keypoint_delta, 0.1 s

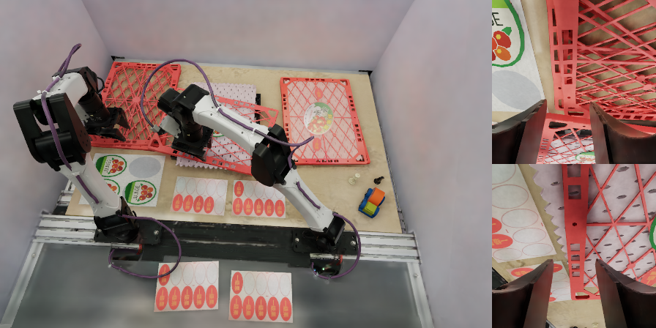R -117 766 438, -10 99 3, 25 -1 97, 47. L -411 794 527, 1 100 -1, 3 1 100, 48. Camera 867, 2 89 46, 100 -2 0

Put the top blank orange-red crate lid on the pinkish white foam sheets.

R500498499501501495502500504 L500500500500500496500500505
